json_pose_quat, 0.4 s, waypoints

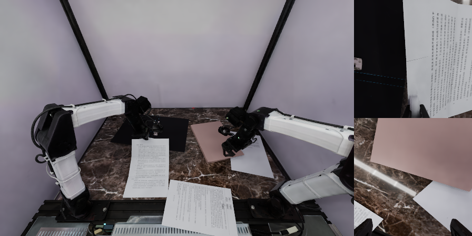R 220 -265 132, 13 8 -99, 52 -86 -1, 85. L 309 175 127, 5 -21 -98, -100 1 -6, 8. Camera -165 3 675, 76 0 -65, 0 -100 -1
{"right": {"position": [0.220, -0.265, 0.132], "rotation": [0.023, -0.961, -0.267, -0.073], "gripper": 0.085}, "left": {"position": [0.309, 0.175, 0.127], "rotation": [0.054, 0.698, -0.708, 0.093], "gripper": 0.008}}

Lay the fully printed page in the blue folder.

{"right": {"position": [0.220, -0.265, 0.131]}, "left": {"position": [0.359, 0.118, 0.160], "rotation": [0.033, 0.684, -0.724, 0.083], "gripper": 0.000}}
